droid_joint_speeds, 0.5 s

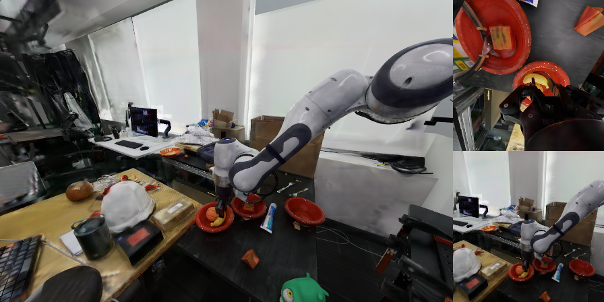R joints 2 75 21 -67 -35 140 1, 705 205 76, 5 -3 -100, -52 86 -5, 39. Camera 324 527 565, 70 -62 -36, -66 -75 1

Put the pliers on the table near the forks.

[-0.05, -0.38, -0.08, -0.49, -0.16, 0.13, 0.02, 0.56]
